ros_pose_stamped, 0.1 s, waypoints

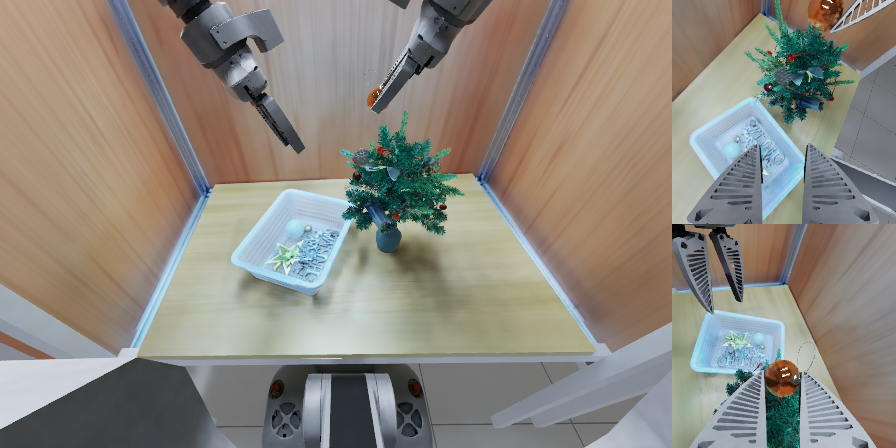R 453 -65 472, 35 40 -84, 92 -29 25, 44. L 402 121 404, 3 -46 -89, -84 -49 22, 59. Base. Head 0 45. Camera -115 27 679, 71 0 -71, 0 -100 -1
right_pose: {position: {x: 0.4533, y: -0.0646, z: 0.4717}, orientation: {x: -0.756, y: -0.592, z: -0.274, w: 0.052}}
right_gripper: {position: 0.0437}
left_pose: {position: {x: 0.4017, y: 0.1209, z: 0.4044}, orientation: {x: 0.855, y: -0.463, z: 0.126, w: 0.198}}
left_gripper: {position: 0.0588}
base: {forward: 0.0000, left: 0.0000, turn_left: 0.000}
head: {pan: -0.001, tilt: 0.780}

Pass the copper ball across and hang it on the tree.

right_pose: {position: {x: 0.4661, y: -0.0729, z: 0.4701}, orientation: {x: -0.753, y: -0.606, z: -0.251, w: 0.044}}
right_gripper: {position: 0.0339}
left_pose: {position: {x: 0.4075, y: 0.1241, z: 0.3799}, orientation: {x: 0.847, y: -0.484, z: 0.122, w: 0.181}}
left_gripper: {position: 0.0606}
base: {forward: -0.0001, left: 0.0000, turn_left: 0.000}
head: {pan: 0.000, tilt: 0.774}
